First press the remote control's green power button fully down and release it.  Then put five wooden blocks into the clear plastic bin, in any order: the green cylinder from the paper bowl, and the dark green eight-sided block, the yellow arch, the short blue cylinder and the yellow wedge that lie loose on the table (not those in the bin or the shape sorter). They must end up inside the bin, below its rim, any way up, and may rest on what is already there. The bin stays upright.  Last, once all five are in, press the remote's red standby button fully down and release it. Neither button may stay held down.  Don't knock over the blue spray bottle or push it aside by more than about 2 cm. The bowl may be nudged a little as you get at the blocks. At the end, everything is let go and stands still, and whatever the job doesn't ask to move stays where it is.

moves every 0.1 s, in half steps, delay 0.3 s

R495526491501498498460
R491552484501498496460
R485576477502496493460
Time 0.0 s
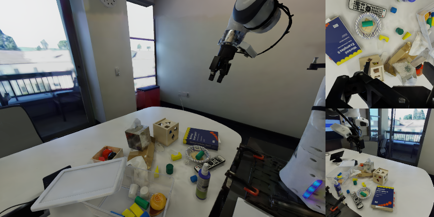C522 R564534412471596496429476434088e645442316

R482592474504496493460
R480596475503496491460
R482596474503496491460
R482594476503496491460
R480594477505496490467
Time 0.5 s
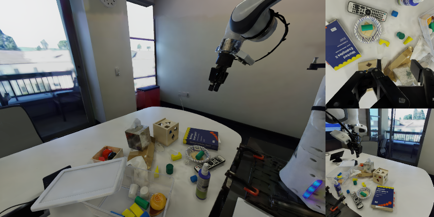C522 R562546407475597495430478432043e642441319

R485568484505498494478
R485568484505498494488
R482572482505498494500
R481582479502498493500
R484566482
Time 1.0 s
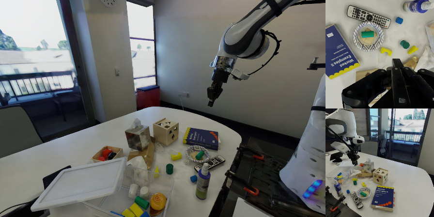C522 R559562403480598496431483429000e635439325

R482572481502500493500
R480576481503500495500
R478586477502500493500
R482568482
R483572484502498493500
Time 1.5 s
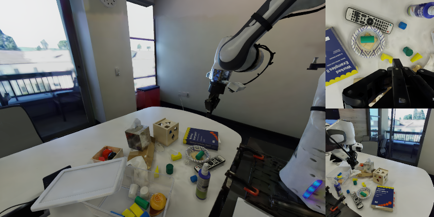C522 R557573399484599496433487427000e628438332

R483578484503498495500
R480588481505498494500
R485570486503496495500
R487576485504496493500
R483578486504494493500
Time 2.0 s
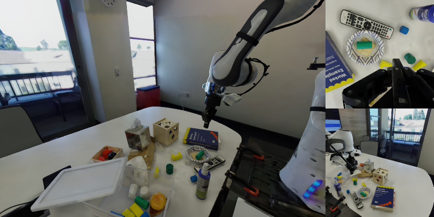C522 R554588394488599497433489427000e613439340

R479586486504494493500
R481570493504496493500
R481576493504496493500
R481582493504494493500
R478590490504494493500
